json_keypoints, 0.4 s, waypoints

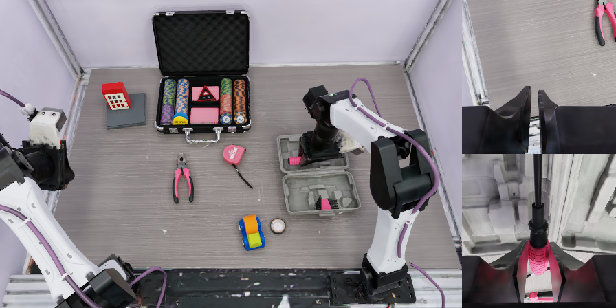R 340 -166 61, -1 0 -100, -100 -8 1, 21. L 201 391 274, 65 -11 -75, -15 -99 0, 10. Camera -156 19 971, 49 2 -87, 0 -100 -2
{"right": {"points": [341.2, -165.0, 180.7, 360.2, -163.9, 60.4, 318.9, -167.2, 61.0]}, "left": {"points": [123.0, 403.3, 364.1, 199.0, 375.8, 274.1, 203.7, 405.4, 274.0]}}

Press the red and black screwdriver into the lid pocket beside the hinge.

{"right": {"points": [342.8, -166.6, 166.0, 354.8, -165.2, 45.7, 325.2, -167.6, 46.4]}, "left": {"points": [123.0, 402.9, 363.8, 199.1, 375.4, 274.1, 203.7, 404.6, 273.9]}}
